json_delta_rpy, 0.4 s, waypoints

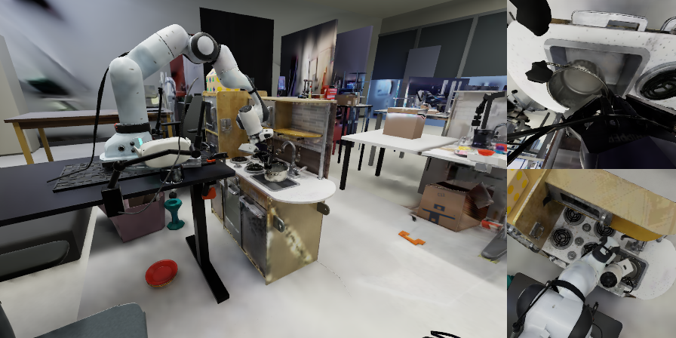R 616 -123 70, 37 -7 -92, -10 99 -11, 8. Camera -20 -1099 480, 45 82 -34, 88 -48 0

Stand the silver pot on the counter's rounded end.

{"arm": {"position": {"x": 61.9, "y": -138.7, "z": 5.2}, "rotation": {"roll": -0.7, "pitch": 0.5, "yaw": -11.9}, "grip": 0.00}}
